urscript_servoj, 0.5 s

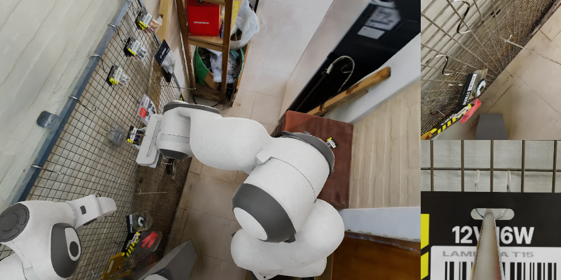R joints -32 19 51 -133 133 142 -120, 546 21 423, 60 75 -27, 78 -62 0, 40. L joints 1 -39 -1 -159 0 119 45, 321 233 501, -2 0 -100, 1 -100 0, 78. Camera 169 -118 1219, 29 -13 -95, -44 -90 -2
servoj([-0.5618, 0.3232, 0.8966, -2.3154, 2.3212, 2.4735, -2.1013]) # right
rq_move(123) # right
servoj([0.0185, -0.6888, -0.0122, -2.7810, -0.0015, 2.0755, 0.7861]) # left
rq_move(0) # left

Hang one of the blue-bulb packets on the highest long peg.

servoj([-0.5584, 0.3272, 0.8982, -2.3076, 2.3170, 2.4870, -2.0967]) # right
rq_move(129) # right
